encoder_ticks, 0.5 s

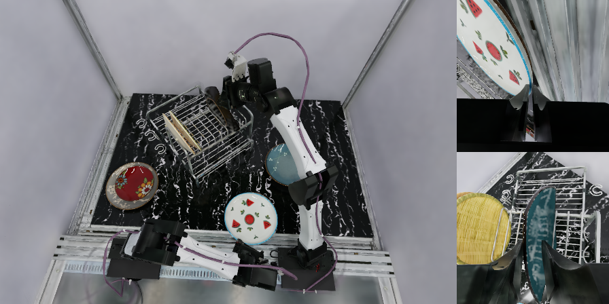R joints 28 119 136 -46 -25 2, 446 21 352, 50 74 -45, 73 -64 -24, 22. L joints -101 119 80 -47 -35 12, 39 -67 48, 55 -17 -81, -75 31 -58, 4. Camera -144 -25 994, 51 2 -86, 5 -100 1
2366,3407,3600,1524,1765,2070,22,900,3402,2960,1517,1652,2190,4

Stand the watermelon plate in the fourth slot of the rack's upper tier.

2365,3406,3599,1520,1763,2072,22,883,3374,2954,1493,1625,2154,17
